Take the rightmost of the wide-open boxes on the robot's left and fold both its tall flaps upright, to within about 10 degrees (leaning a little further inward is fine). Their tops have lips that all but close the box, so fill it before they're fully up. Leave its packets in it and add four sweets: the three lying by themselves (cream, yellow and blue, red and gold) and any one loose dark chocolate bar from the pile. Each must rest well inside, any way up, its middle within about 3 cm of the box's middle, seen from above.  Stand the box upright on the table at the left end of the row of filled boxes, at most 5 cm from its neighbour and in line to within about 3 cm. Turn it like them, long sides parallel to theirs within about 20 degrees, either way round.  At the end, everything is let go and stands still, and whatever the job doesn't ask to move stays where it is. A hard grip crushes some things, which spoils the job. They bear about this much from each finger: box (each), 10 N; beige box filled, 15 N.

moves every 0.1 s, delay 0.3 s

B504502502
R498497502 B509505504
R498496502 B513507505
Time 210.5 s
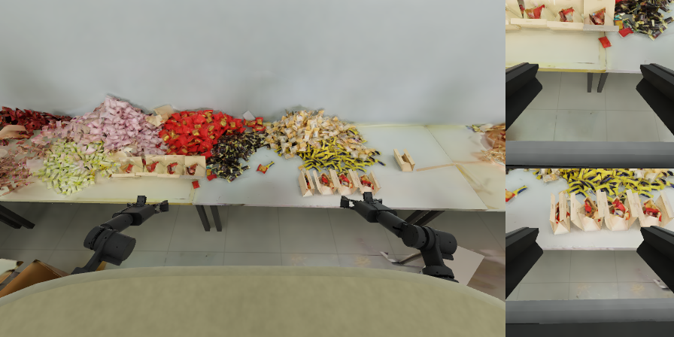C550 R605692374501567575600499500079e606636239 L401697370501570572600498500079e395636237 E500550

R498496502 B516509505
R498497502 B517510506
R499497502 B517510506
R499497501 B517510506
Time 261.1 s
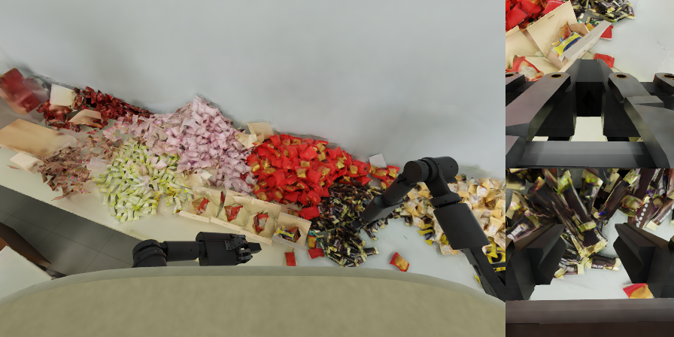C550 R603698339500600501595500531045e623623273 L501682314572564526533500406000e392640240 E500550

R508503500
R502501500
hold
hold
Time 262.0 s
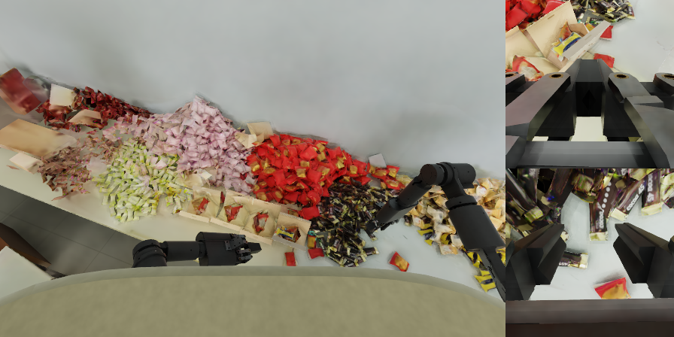C550 R615703339501600500595500531045e628622271 L501682314572564526533500406000e392640240 E500550

R504523499
R501518499
R499513500
R499506500500500500482
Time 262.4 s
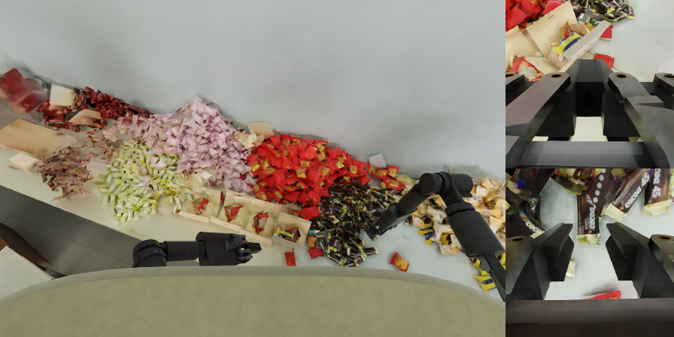C550 R619713339501600500594500535031e628623269 L501682314572564526533500406000e392640240 E500550

R500502500500500500482
R500501500500500500488
R500500500500500500492
R500500500500500500492
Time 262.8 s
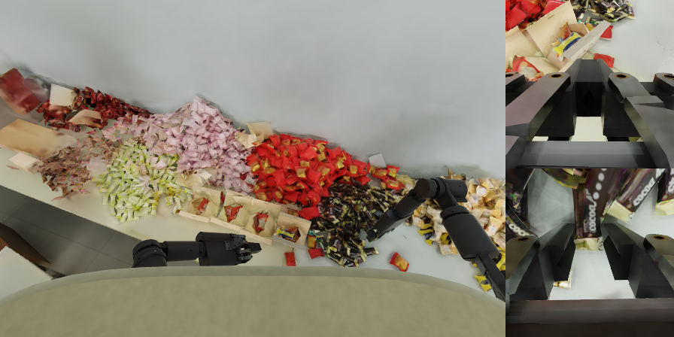C550 R619717338501600500594500535024e627624269 L501682314572564526533500406000e392640240 E500550

R500500500500500500492
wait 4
R502497495
R504494490
R502481490
R500468494
R481464502501496501490
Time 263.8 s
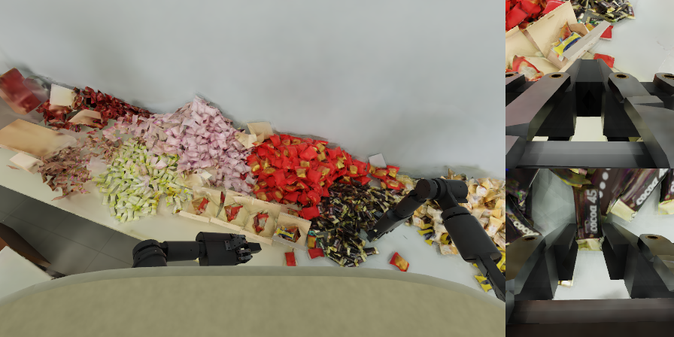C550 R619717337500600500593500536022e628624268 L501682314572564526533500406000e392640240 E500550

R462464508502492501490
R451468510502490501490
R448474508502490501490
R451481506502485502490
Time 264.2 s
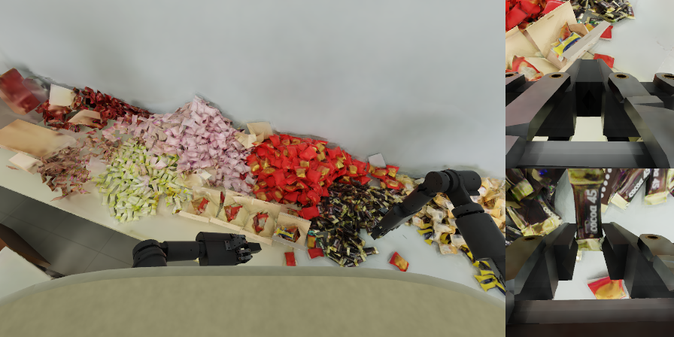C550 R615703336500600501592500539022e630623268 L501682314572564526533500406000e392640240 E500550

R455488504501479502490
R453490503502478502490
R452492503502479502490
R452493502501479501490
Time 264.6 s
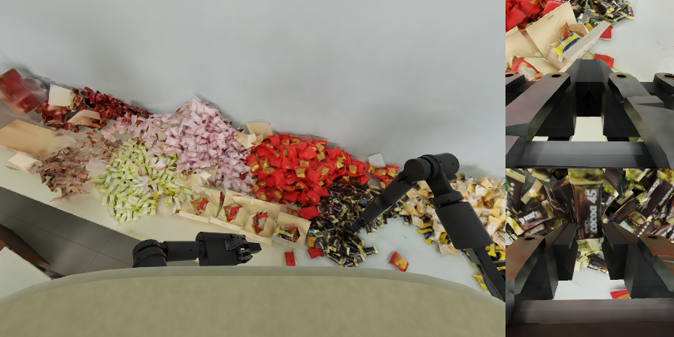C550 R594693339497600503582500557022e623623274 L501682314572564526533500406000e392640240 E500550

R451493502501479501490
R451495502502479502490
R450496502502479502490
R446498502501486501490
